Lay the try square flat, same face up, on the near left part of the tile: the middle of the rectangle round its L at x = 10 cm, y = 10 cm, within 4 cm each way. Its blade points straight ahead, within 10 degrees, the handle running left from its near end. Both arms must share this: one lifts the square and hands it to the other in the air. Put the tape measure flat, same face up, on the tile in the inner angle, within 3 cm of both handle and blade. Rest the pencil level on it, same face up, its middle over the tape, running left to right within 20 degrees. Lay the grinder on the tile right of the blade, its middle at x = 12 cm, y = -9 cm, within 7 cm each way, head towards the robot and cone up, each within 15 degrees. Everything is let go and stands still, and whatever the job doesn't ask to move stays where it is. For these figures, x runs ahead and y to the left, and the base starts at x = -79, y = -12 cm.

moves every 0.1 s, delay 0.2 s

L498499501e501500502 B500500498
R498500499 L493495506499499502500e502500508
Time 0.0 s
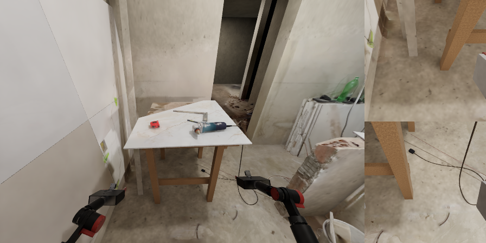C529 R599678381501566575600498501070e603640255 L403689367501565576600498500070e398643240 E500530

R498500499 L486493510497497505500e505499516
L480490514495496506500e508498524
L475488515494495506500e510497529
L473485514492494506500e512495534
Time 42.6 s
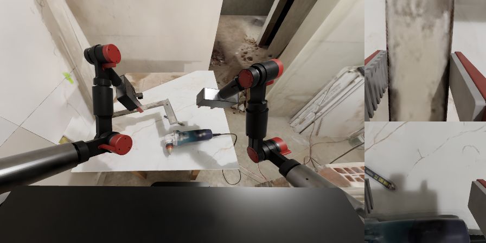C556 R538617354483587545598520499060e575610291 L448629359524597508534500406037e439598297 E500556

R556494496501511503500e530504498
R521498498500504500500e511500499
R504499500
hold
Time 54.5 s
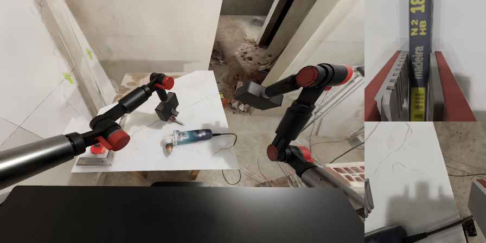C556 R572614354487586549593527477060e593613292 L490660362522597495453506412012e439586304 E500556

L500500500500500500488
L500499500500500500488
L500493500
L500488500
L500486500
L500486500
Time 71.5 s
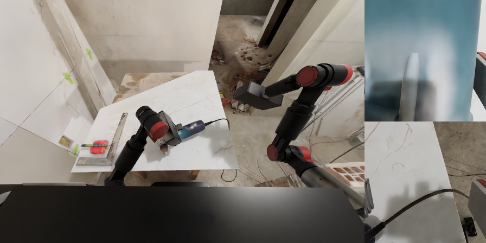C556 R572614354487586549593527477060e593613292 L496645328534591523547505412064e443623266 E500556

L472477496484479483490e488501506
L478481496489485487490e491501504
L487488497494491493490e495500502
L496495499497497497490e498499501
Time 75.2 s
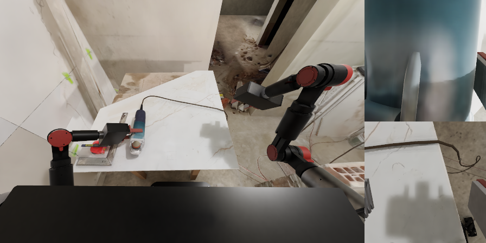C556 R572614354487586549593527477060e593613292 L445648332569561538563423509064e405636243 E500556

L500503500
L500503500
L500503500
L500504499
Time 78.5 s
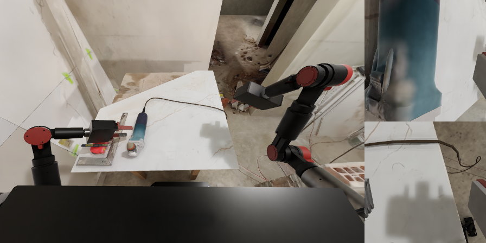C556 R572614354487586549593527477060e593613292 L434642332570560539562422507070e396635246 E500556

hold
hold
hold
hold
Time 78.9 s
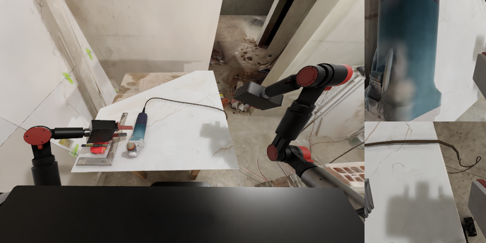C556 R572614354487586549593527477060e593613292 L434641332571560539562422507070e396635246 E500556

hold
hold
hold
hold
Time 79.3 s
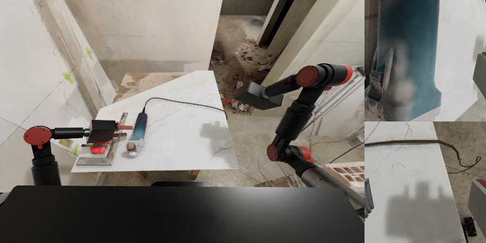C556 R572614354487586549593527477060e593613292 L434641331571560538562422507070e396635246 E500556

hold
hold
hold
hold
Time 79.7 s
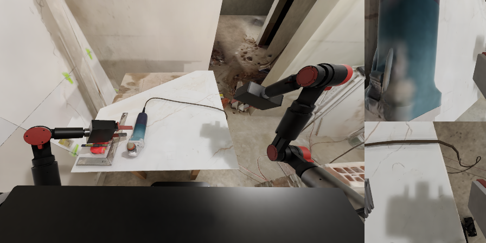C556 R572614354487586549593527477060e593613292 L434641331571560538562422507070e396635246 E500556

done
